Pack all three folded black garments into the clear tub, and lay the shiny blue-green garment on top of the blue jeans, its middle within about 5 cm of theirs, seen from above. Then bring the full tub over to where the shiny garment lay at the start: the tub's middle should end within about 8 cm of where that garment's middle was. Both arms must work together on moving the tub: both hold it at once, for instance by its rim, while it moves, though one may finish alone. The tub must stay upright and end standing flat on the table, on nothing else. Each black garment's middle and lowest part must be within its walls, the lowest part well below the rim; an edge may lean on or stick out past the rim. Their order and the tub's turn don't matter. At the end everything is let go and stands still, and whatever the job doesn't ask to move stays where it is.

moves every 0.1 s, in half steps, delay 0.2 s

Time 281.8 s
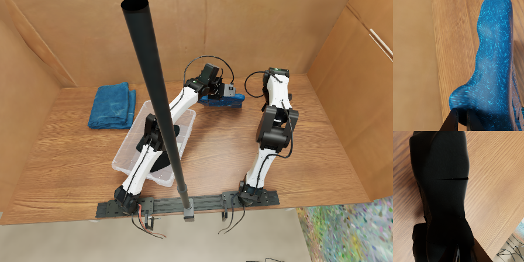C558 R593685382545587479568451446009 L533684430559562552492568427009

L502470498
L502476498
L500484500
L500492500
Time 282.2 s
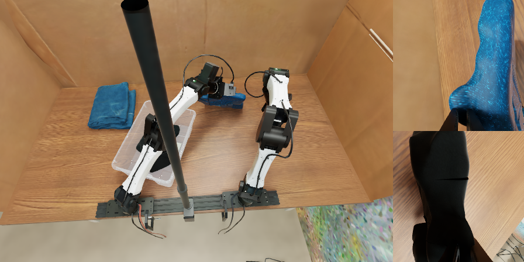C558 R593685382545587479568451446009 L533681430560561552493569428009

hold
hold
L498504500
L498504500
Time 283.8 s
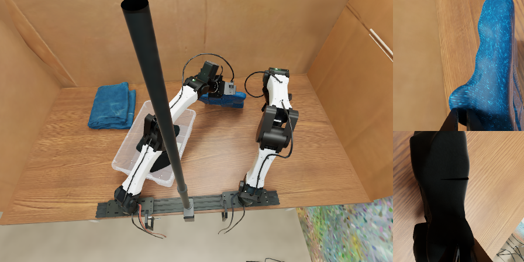C558 R593685382545587479568451446009 L533679430560560552493570428009

hold
hold
hold
hold
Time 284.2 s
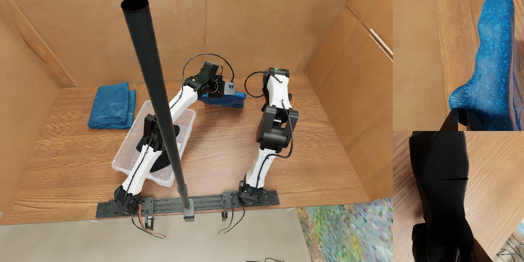C558 R593685382545587479568451446009 L533679430560560552493570428009

hold
hold
hold
hold
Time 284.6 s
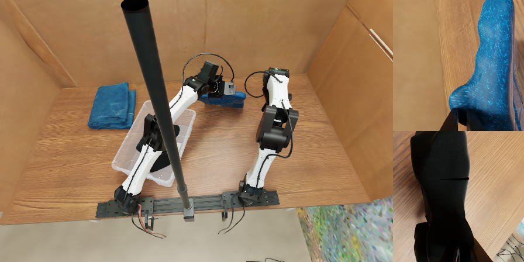C558 R593685382545587479568451446009 L533679430560560552493570428009

hold
hold
hold
hold
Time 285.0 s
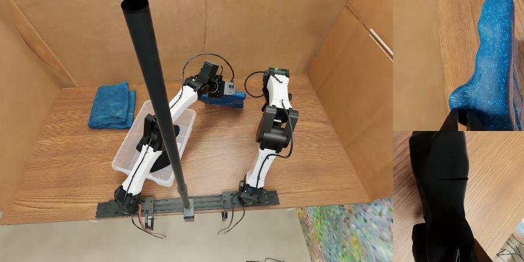C558 R593685382545587479568451446009 L533679430560560553493570429009

hold
hold
hold
hold
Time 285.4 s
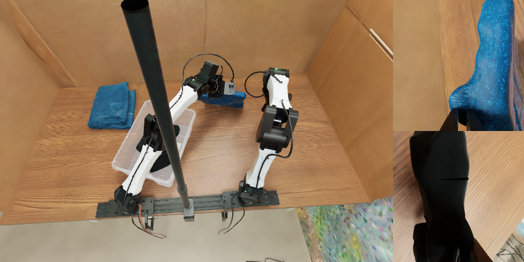C558 R593685382545587479568451446009 L533679430560560553493570429009

hold
hold
hold
hold
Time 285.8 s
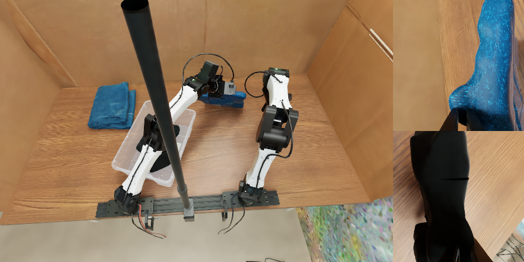C558 R593685382545587479568451446009 L533679430560560553493570429009

hold
hold
hold
hold
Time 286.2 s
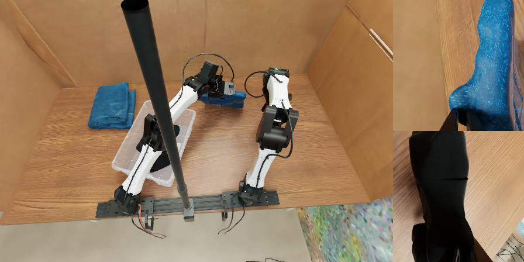C558 R593685382545587479568451446009 L533679430560560553493570429009

hold
hold
hold
hold
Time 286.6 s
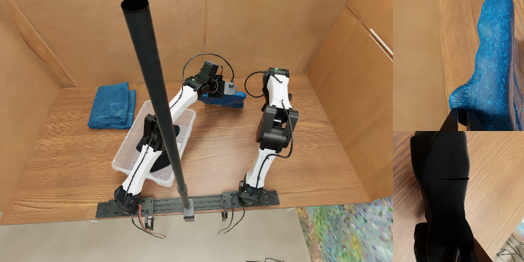C558 R593685382545587479568451446009 L533679430560560553493570429009

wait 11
R494488500514498493492 L490474503508498492492
R486476499529496487492 L482444505519496485492
R486472495525494487492 L476454493510496493492
R470434490529490485492 L458400492510492491492
R456414492531484486492 L446352499519488485492
R462432494525488487492 L450366499517490487492
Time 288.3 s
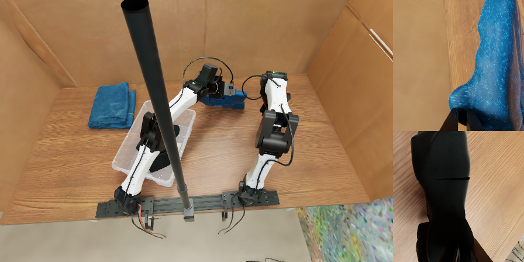C558 R591684382549587489568454443009 L534679431563554556496574433009

R456416494529484487492 L440356501517488485492
R448408491529482487492 L436356503517488483492
R428390490535474490492 L422358506517486485492
R425376488539474490492 L406350507519484485492
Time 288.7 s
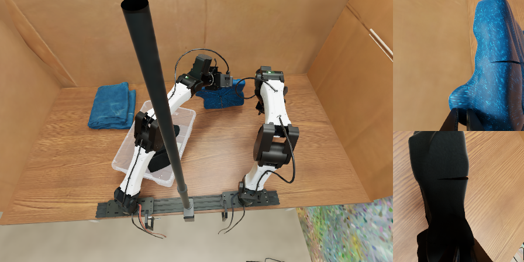C558 R582670382554584509573459445009 L527662433563545563504580440009

R452406494530484494492 L426374500515488487492
R462428496528490495492 L424390496510490491492
R462446494524490497492 L422410494508492492492
R450442493526488499492 L416416494506494494492
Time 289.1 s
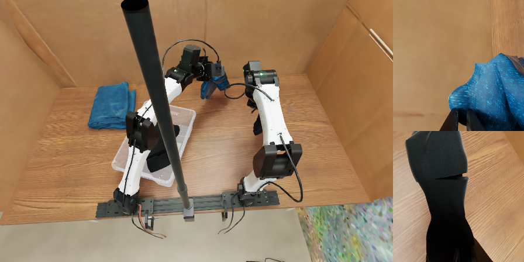C558 R571656380554580528579465450009 L515650438560539570511583445009

R468450492522492499492 L431422488506496494492
R466452492522494501492 L429434486504496496492
R458456494522492503492 L427442486504498498492
R448454493522488505492 L417450486500498502492
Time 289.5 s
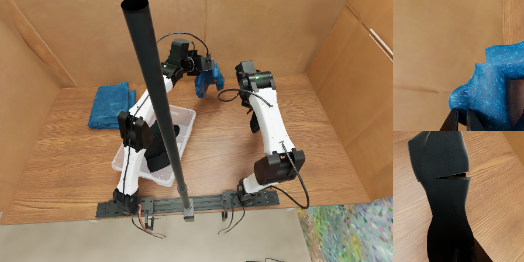C558 R564652380551577538583468454009 L504645441556538574515583446009

R448456491522488507492 L404460491500496502492
R448460489522490507492 L404462495502496502492
R448464489520490509492 L410458491
R446470489517490511492 L415460486504500500492
